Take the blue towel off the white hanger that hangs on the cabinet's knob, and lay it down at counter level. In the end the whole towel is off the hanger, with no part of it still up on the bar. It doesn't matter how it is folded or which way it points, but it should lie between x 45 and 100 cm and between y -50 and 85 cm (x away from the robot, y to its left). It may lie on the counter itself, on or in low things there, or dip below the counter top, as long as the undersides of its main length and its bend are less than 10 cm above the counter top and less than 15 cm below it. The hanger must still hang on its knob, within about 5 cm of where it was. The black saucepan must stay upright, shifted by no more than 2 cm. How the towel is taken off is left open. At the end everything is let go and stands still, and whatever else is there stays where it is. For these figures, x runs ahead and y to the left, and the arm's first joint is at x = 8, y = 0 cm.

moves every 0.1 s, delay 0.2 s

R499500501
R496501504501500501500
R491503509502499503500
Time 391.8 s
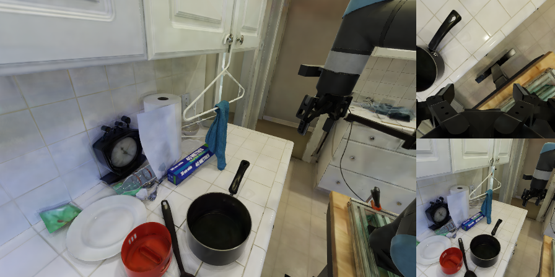C531 R575558358498600501595501532085

R486505515503499504500
R482508519504498505500
R479509523505498506500
R476510526505497508500
R473511529506497509500
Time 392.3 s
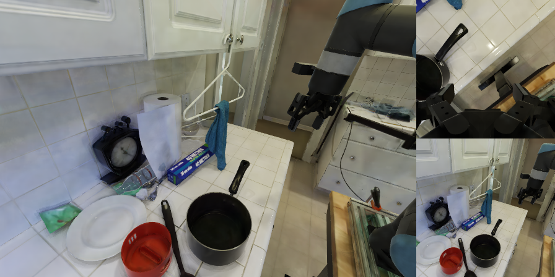C531 R569559364492600506594505533085

R471512531507496509500
R470512533509496510500
R469511535509496510500
R469511535510495511500
R469510534511495511500
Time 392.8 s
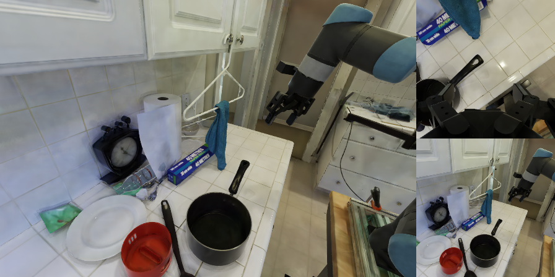C531 R556563379477596518590515540085

R471509533512494511500
R472508532512494511500
R474507531512494511500
R475506528513494511500
R478505525514494510500
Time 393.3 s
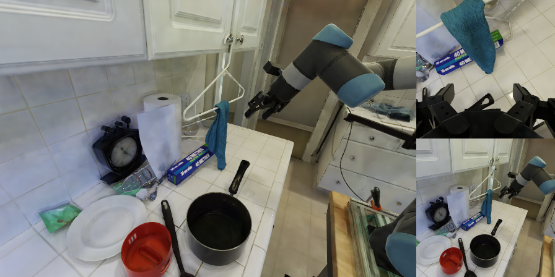C531 R542565395458585533583521551085

R480504521515494510500
R483503518515494510500
R485502515514494509500
R488501512514494508500
R490500509514494508500
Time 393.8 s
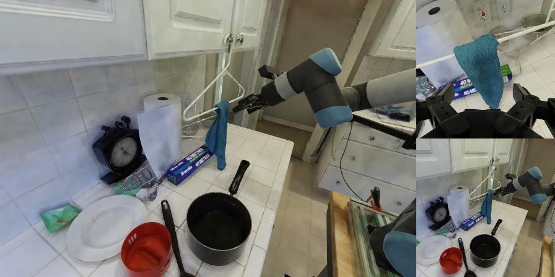C531 R532565406441566546574521564085

R493500505514494508500
R494500503514494507500
R496500500513495506500
R498500498512496505500
R500500496511496504500
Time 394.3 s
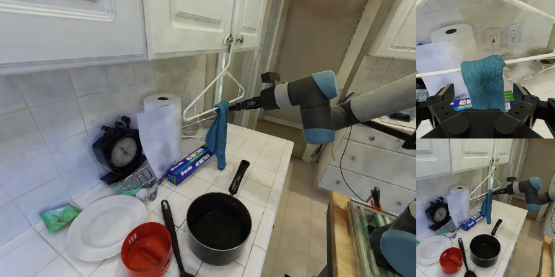C531 R528563410429546554565513575085

R500500496510497504500
R500500495509497503500
R501501495508498503500
R502502495506498502500
R502503496504498501500
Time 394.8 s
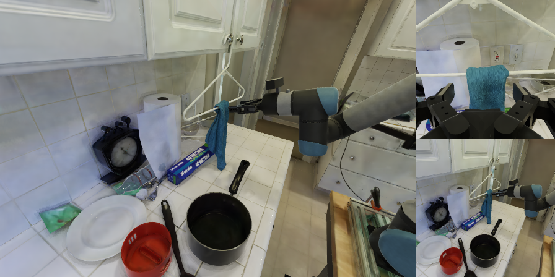C531 R527561409423530557560503580085

R501503497
R501503498
R501503499
R501503499
R500503499
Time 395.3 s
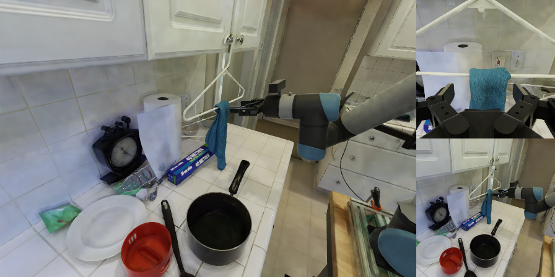C531 R528560408422526557558500581085

R500503499
R500502499
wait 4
R497501505
R494501511
R492501514
R493501513
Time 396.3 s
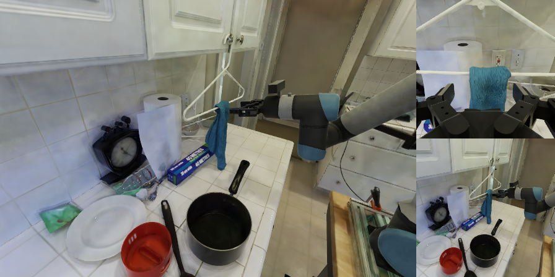C531 R527561408422527556558500581085

R493501511
R492501510
R491501509
R492501508
R493501507
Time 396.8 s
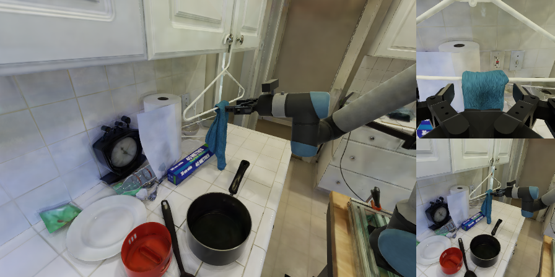C531 R524562413422527556558500581085

R494501506
R494501505
R495501505
R495500505
R495501504
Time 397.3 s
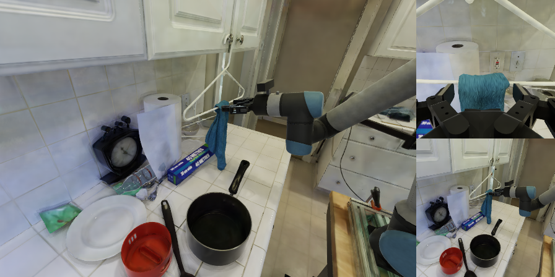C531 R521562416422527556558500581085

R495501504
R495501503
R496500504
R496500503
R497500503
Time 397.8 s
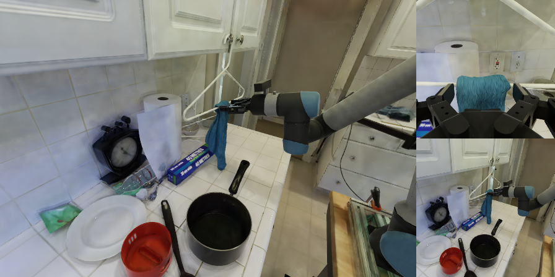C531 R520563417422527556558500581085

R497500503
R497500503
R497500503
R497500502
R497501502
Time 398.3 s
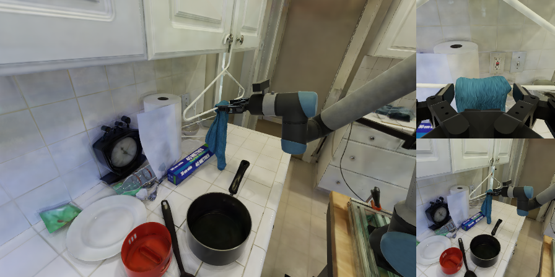C531 R519563418422527556558500581085

R496501503
R497500503
R497499503
R497500502
R497500502
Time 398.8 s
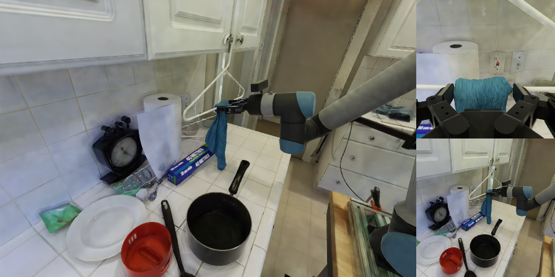C531 R518564419422527556558500581085

R498500502
R499499502
hold
hold
hold
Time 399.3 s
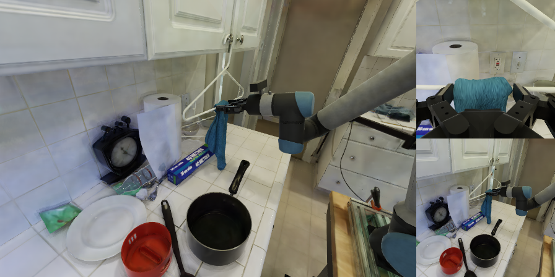C531 R517564419422527556558500581085

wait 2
R500500500500501501460
R500500500500501501460
R500500500500500500460
R500500500500500500460
R500500500500500500460
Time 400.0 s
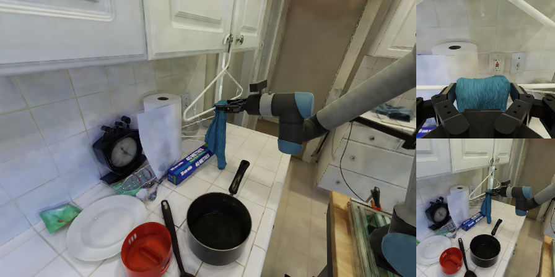C531 R517564419422526557559500581076

R500500500500500500460
hold
hold
hold
hold
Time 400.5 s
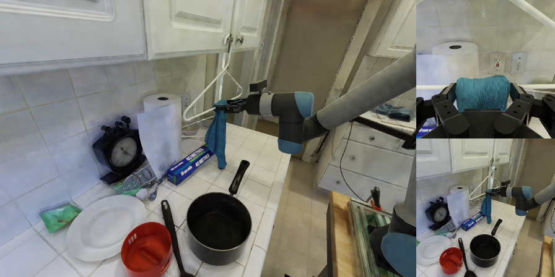C531 R517564419422526557559500581076

R502498499
R503496498
R504493497
R505490496
R506487496
R506486495
R505485495
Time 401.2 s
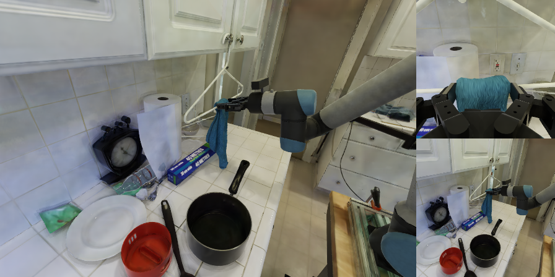C531 R518561419422526557559500581076

R505484495
R504489497
R503495498
hold
hold
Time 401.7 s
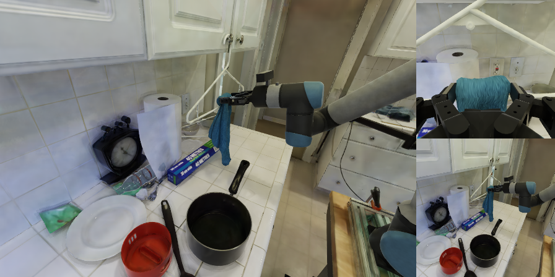C531 R520556417422526557559500581076

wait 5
R504489497
R508478494
R515472490500502500490
R520476489499503499490
R520485491499505498490
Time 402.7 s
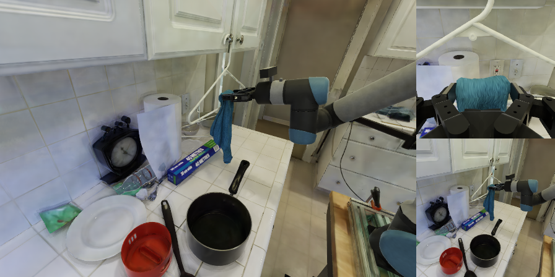C531 R522551415422526557559500581076

R518492494498506497490
R515497496498508497490
R515496496497508497490
R510498497498505498490
R511501499498505498490
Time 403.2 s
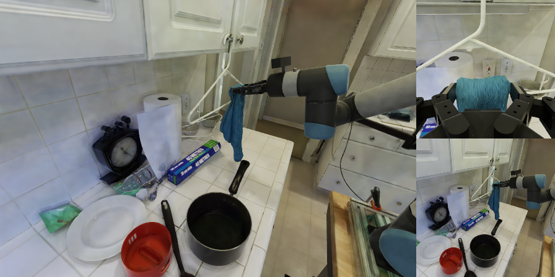C531 R530545412428530563566500575076

R512505500497507498490
R516505501496510497490
R516505501496510497490
R516506502496510497490
R515507503496510497490
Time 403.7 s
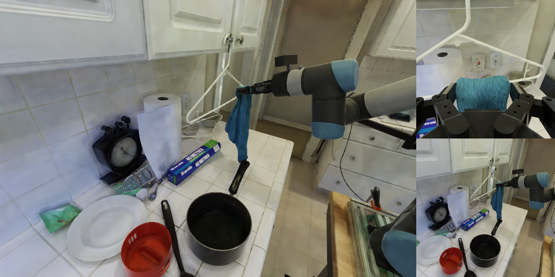C531 R536545412437535569574500567076

R514508504496510497490
R513508503496509497490
R513508504496510497490
R513508504496510497490
R514508505496511497490
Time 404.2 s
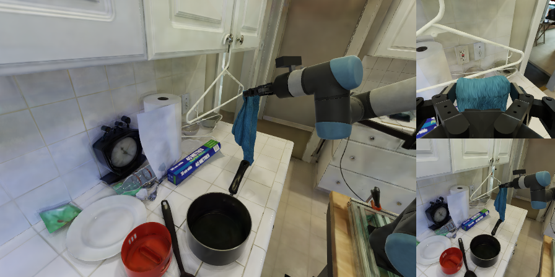C531 R543549413450542576584500555076

R512506504496509498490
R511506504496510498490
R511507503496511498490
R512508503495512498490
R509506503496509499490
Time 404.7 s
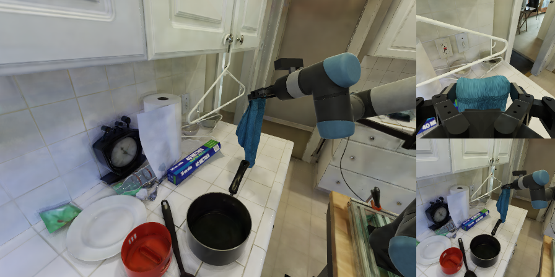C531 R550552415465549580591500541076

R508507503496509499490
R509508502496510499490
R511511502495512499490
R507507502496508499490
R507508502496508499490
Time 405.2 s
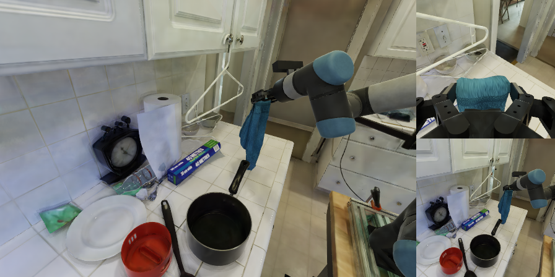C531 R555556416479556581597500525076

R507510502496510499490
R510513503495513499490
R506509503496509499490
R506508504496508500490
R506509505495509500490
